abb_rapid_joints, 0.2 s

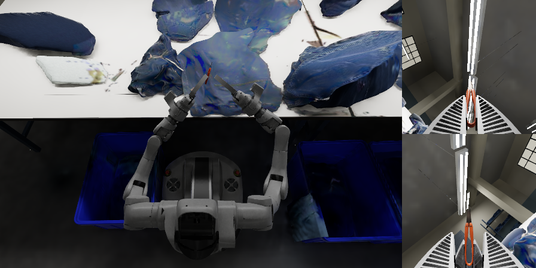R joints -61 -27 9 -101 105 -53 15, 597 -86 228, 46 78 43, 72 -3 -69, 46. L joints 66 23 16 -113 -100 16 -12, 601 -25 228, 53 -63 57, -72 3 70, 15. Camera -154 -37 990, 51 3 -86, 1 -100 -3
T_ROB_R: MoveAbsJ [-60.8,-26.5,9.0,-101.1,104.8,-52.8,14.5], vmax, fine, tool0;
T_ROB_R: g_MoveTo 45.7;
T_ROB_L: MoveAbsJ [66.2,22.7,15.9,-112.8,-99.8,16.2,-11.8], vmax, fine, tool0;
T_ROB_L: g_MoveTo 14.8;

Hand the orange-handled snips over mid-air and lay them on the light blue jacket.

T_ROB_R: MoveAbsJ [-59.0,-25.3,7.3,-100.8,104.5,-52.0,12.8], vmax, fine, tool0;
T_ROB_R: g_MoveTo 45.1;
T_ROB_L: g_MoveTo 0.0;
